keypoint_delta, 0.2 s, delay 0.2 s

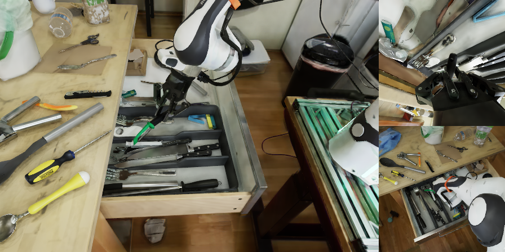R -56 546 511, -40 87 -30, 81 18 -56, 25. Camera 666, 5 76 65, 100 -6 0

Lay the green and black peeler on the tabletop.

R560412496515505498473497524
